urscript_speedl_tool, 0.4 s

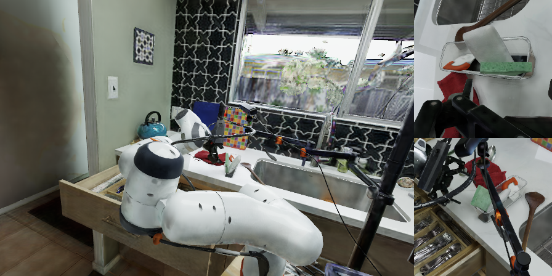R 119 375 983, 61 65 45, -6 60 -79, 87. Camera 747, 3 28 96, 99 -11 0

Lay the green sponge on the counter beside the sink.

speedl(in_tool([0.000, 0.000, 0.100, 0.03, 0.00, 0.02]), a=5)
rq_move(1)
